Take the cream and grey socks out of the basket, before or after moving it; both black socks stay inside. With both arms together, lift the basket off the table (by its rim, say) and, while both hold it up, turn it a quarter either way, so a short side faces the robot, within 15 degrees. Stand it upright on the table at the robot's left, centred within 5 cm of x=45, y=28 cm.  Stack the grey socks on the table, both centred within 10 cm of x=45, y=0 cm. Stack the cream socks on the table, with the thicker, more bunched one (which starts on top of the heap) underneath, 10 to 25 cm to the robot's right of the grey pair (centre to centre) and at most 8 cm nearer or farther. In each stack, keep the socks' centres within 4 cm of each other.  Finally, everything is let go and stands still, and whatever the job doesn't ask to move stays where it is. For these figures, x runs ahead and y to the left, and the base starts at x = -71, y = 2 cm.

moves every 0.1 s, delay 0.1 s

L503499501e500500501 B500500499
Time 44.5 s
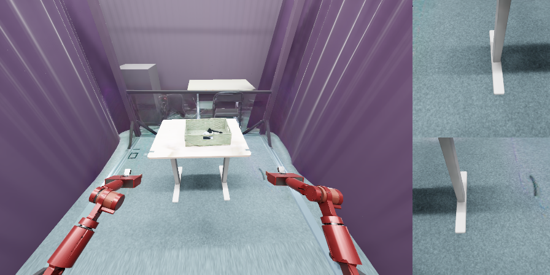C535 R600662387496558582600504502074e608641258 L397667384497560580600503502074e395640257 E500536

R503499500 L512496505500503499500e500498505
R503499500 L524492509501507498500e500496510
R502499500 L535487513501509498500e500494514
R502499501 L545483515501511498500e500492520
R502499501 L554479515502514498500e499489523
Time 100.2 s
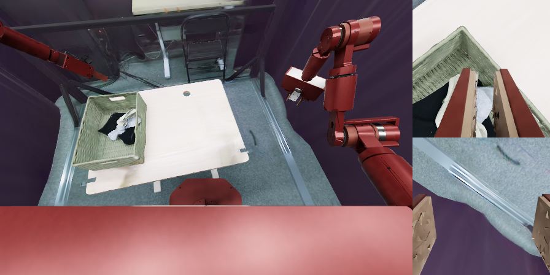C564 R604628355523597510427511567046e611601296 L397608369541585533582481446004e340551280 E500564

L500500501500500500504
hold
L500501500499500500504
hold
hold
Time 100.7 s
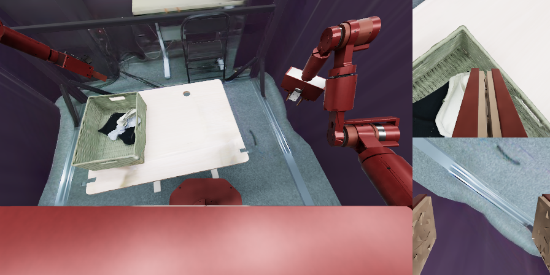C564 R604628355523597510427511567046e611601296 L397608369541585532582480447000e340551280 E500564

hold
L497505500499500500540
L493510499498501499540
L492512499498501499539
L493512499498500500523
L495508499
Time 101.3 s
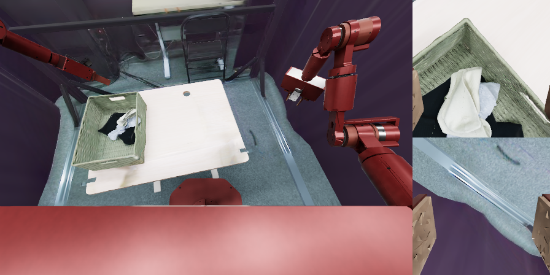C564 R604628355523597510427511567046e611601296 L394612369542586530582479446061e340553280 E500564

L495508499498500499500
L493511499
L493512499498500500500
L493512499497500500500
L494508499
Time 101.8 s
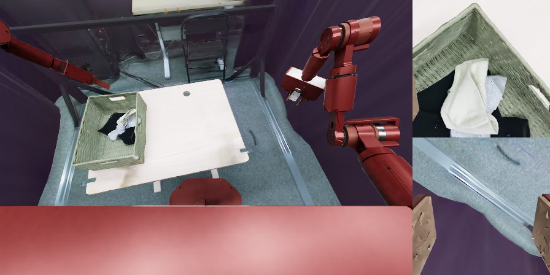C564 R604628355523597510427511567046e611601296 L391617369542586528582477447063e340554280 E500564

L495508499498500499500
L494509499
L495509499498500500500
L495509499
L496508499499501499500
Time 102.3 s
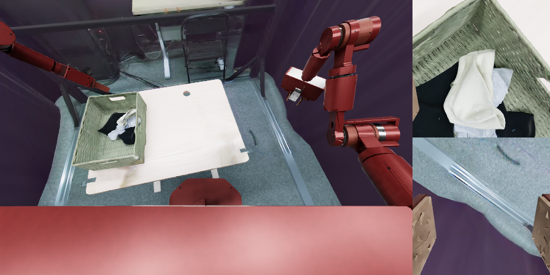C564 R604628355523597510427511567046e611601296 L387622368543587525581475448063e341556281 E500564

L496507500498500499500
L498505500
L498504499
L497505499
L497505499499501500500
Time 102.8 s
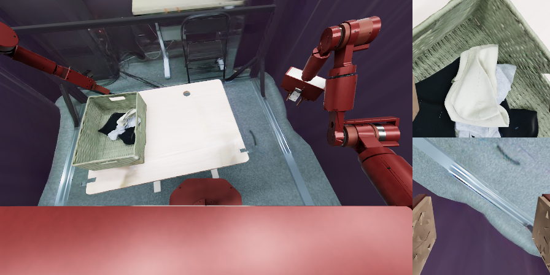C564 R604628355523597510427511567046e611601296 L386624368544587523581473448063e342557282 E500564

L497504500
L498504500
L498504500499500500500
L498503500
L499503499
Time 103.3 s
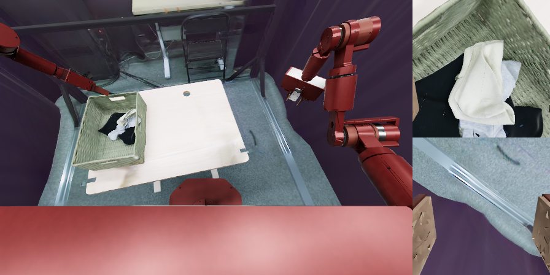C564 R604628355523597510427511567046e611601296 L384626368544587522581473448063e342558282 E500564

L499503499
L498503500499500499500
L498503500
L499503499
L499503500
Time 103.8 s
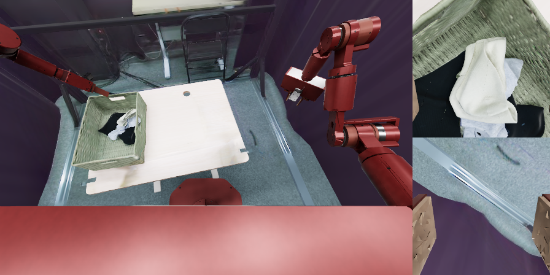C564 R604628355523597510427511567046e611601296 L383628368544587521581471448063e342558282 E500564

L498503500499500500500
L498503499
L498503500
L499502500
hold
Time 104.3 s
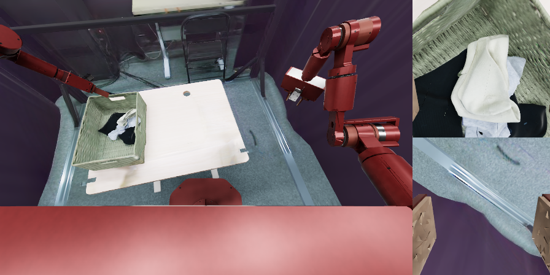C564 R604628355523597510427511567046e611601296 L383629368544587521581471448063e343560282 E500564

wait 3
L504508501e501504501
L514525501503501499500e502513500
L525542500506502497500e501522496
L530550497506502497500e502526495
L528545494505502497500e502524495
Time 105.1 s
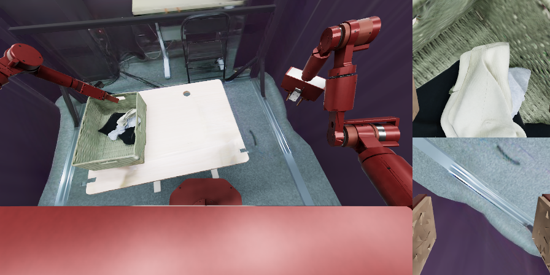C564 R604628355523597510427511567046e611601296 L390642368547585525579472445063e343565282 E500564

L519528494504501497500e501516496
L507511497e500506497
L501503499
hold
hold
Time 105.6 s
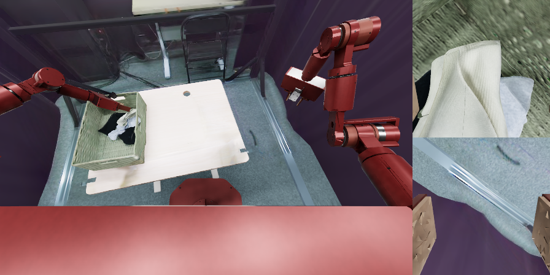C564 R604628355523597510427511567046e611601296 L397652366550582527577472443063e343571280 E500564

hold
L500505501500499496500
L499511502501498492500
L499513500500498492500
L501512500500498493500
L502511501500498492500
L502510501500498492500
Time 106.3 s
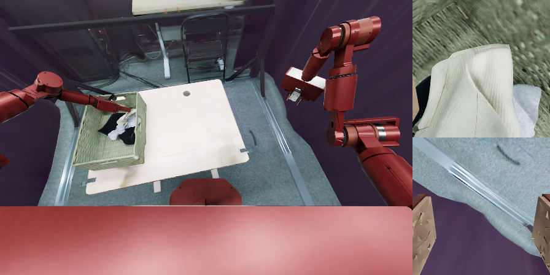C564 R604628355523597510427511567046e611601296 L396657367559575531575464444063e345577279 E500564

L502507501500498495500
L502506501500499497500
L503506501500499497500
L503507501500499497500
L503506501500500497500
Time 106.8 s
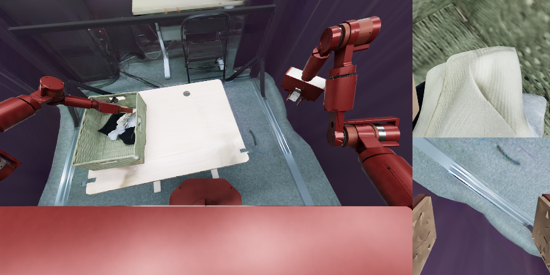C564 R604628355523597510427511567046e611601296 L398661368565569533573457446063e347582279 E500564

L502505501
L502504501
L503504501
L503504501
L502503501
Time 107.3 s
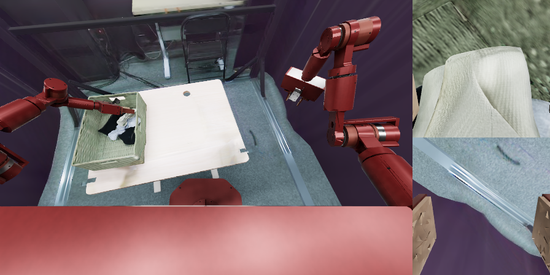C564 R604628355523597510427511567046e611601296 L399663369566568532572456446063e349584280 E500564

L502503501
L502503501
L502503501
L502502501
L502502500
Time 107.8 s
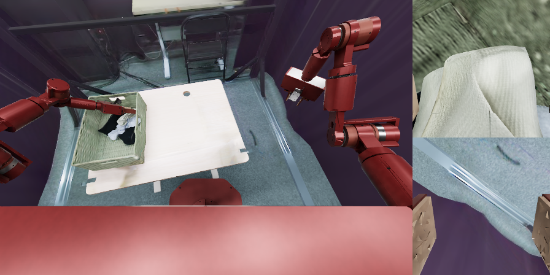C564 R604628355523597510427511567046e611601296 L400664370566568533572456446063e351585281 E500564

L502502500
L502502501
L502503501
L502503500
L502502500
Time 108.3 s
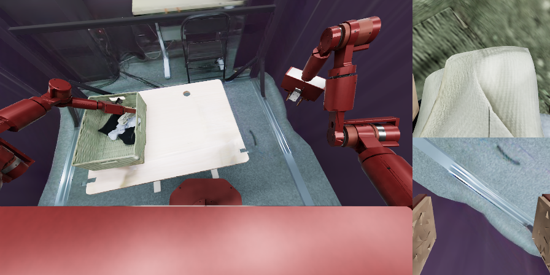C564 R604628355523597510427511567046e611601296 L401664371566567533572456446063e352586282 E500564

L502503500
L502503500
L501502500
L501502499
L501502498
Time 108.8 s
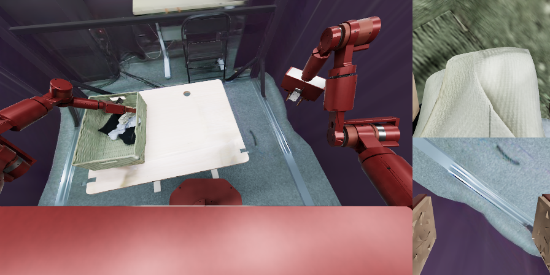C564 R604628355523597510427511567046e611601296 L402664372566567534572457445063e352586282 E500564

L500502498
L500502499
L500502499
L501502498
L501502498
L500502499
L500502499
L500502499
L500502499
L501501498
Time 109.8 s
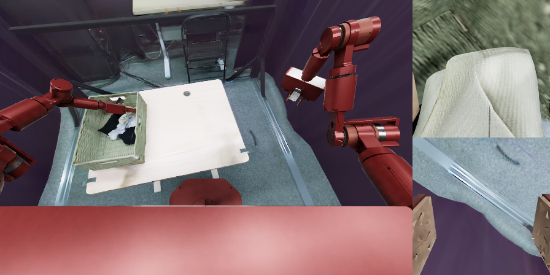C564 R604628355523597510427511567046e611601296 L402664372566567534572457445063e352586282 E500564

L500502498
L499502499
L501502499
L502505497
L502508495
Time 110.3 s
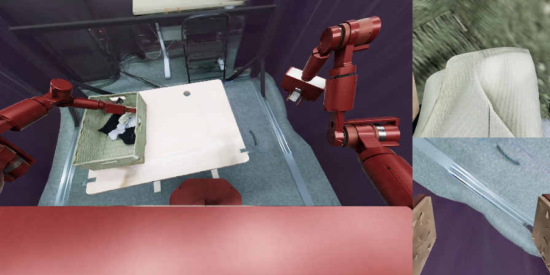C564 R604628355523597510427511567046e611601296 L402664372566567534572457445062e352586282 E500564

L502508495
L502509494
L501511493
L501510494498499500495
L501510495498499500495
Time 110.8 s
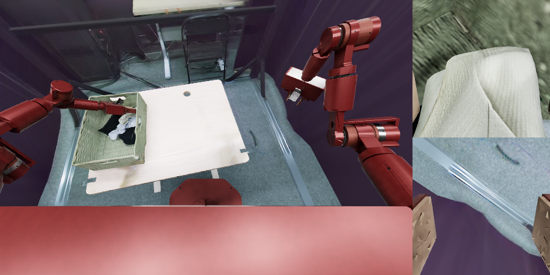C564 R604628355523597510427511568046e611600296 L401665372566566536572458445059e352586282 E500564

L502509495497500500493
L502512493496500500495e504505501
L502507495497499499493
L502507494497499499495
L502509492496499500493
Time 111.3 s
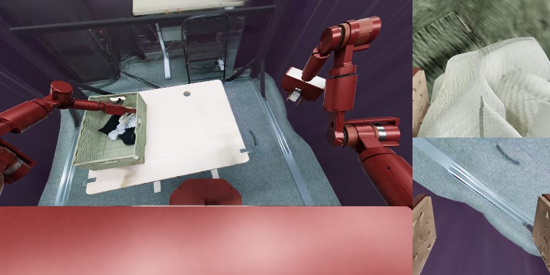C564 R604628355523597510427511567046e611600296 L401665372566566536572458445052e352587281 E500564

L501505496497500500495
L501505495497500499493
L502505495498500499506
L501505496
L501501496
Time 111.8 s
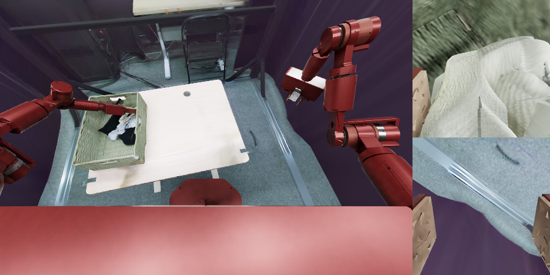C564 R604628355523597510427511567046e611600296 L401665372566566536572458445050e351587281 E500564

L501497495
L501493496
L501490498
L500490500
L499495500
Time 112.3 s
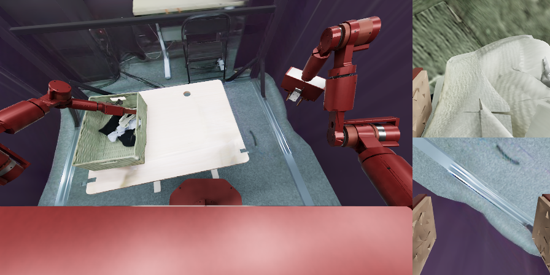C564 R604628355523597510427511567046e611600296 L402663369566567533572456446050e349585280 E500564

hold
hold
L501502500
L501502500
hold
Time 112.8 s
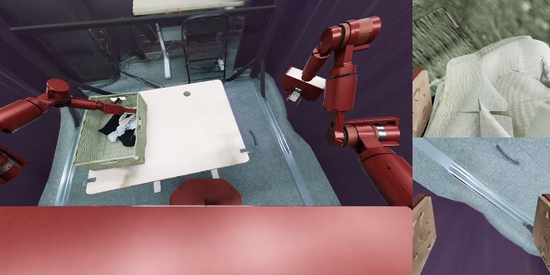C564 R604628355523597510427511567046e611601296 L402662369566567533572456446049e348583280 E500564

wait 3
L501491501e497495501
L502464504e489483499
L501437504e483471496
L500426501e480467493
L498433498e483471492
L498457498501500501506e490481494
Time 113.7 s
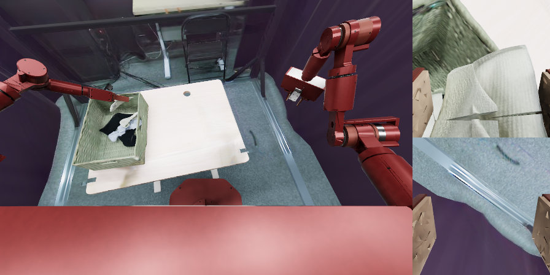C564 R604628355523597510427511567046e611601296 L403636369566567533572455447048e342573277 E500564

L499484499e496493498
L500498500500501500506
hold
L500501500500500500506
hold
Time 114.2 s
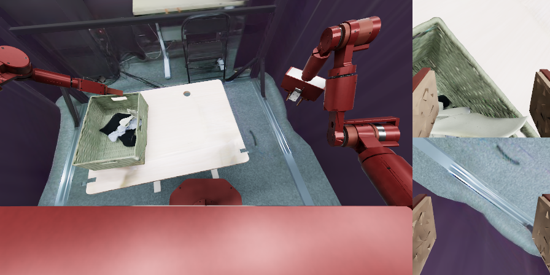C564 R604628355523597510427511567046e611601296 L402628369566567533572456446042e339569276 E500564

L500501500499500500506
hold
L500501500500500500506
L522503497502505502500e504501506
L569504489507517506506e515502520
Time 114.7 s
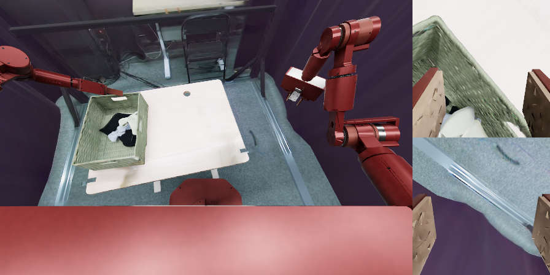C564 R604628355523597510427511567046e611601296 L404628368566568532571457445036e340569277 E500564

L602501478512525507500e524503529
L584497478510520504506e520503523
L535499490504509502500e509501510
L506501499501502500506
hold
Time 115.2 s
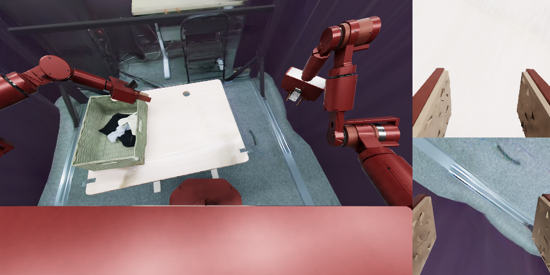C564 R604628355523597510427511567046e611601296 L437628360569569522555471422030e347570285 E500564

L500501499500500500506
hold
L500501500499500500506
hold
L500500500500500500506
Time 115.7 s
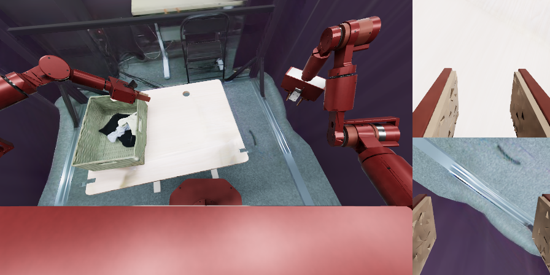C564 R604628355523597510427511567046e611601296 L437628361569569523555471422023e348570286 E500564

L507505500501501501500e504501504
L524517501502505503506e516506514
L547529499504511504500e533511526
L569538493506517505506e547515533
L581543487507520506500e559518534
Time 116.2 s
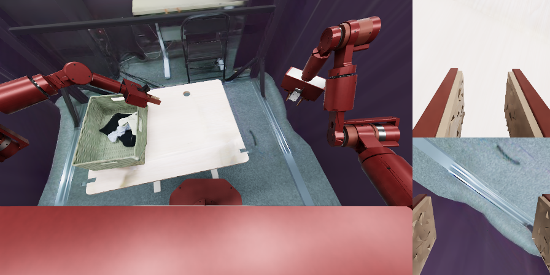C564 R604628355523597510427511567046e611601296 L451636361568571518547478414017e358573292 E500564

L588543480509521506506e566519530
L587537475510521505500e566518523
L579530472509520504506e561515515
L561521474508515502500e548511509
L537512483505509501506e528506504
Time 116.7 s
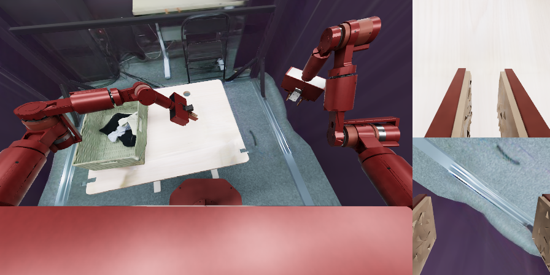C564 R604628355523597510427511567046e611601296 L494655349566575506513497401011e388581304 E500564

L514505493501503501500e512503502
L502501499500500500506
L500501500
L500501500500500500506
hold
